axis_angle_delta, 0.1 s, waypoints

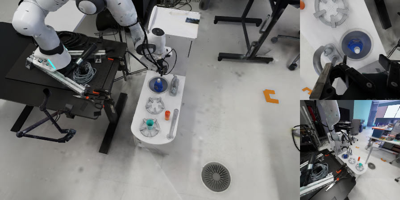R 570 195 168, 2 0 -100, -91 42 -1, 78. Camera 760 -675 1266, -14 50 -85, 96 27 0

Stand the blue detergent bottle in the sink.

position: -4.2 -2.4 5.0; rotation: 0.05 0.75 -0.66 0.9; gripper: 8.8
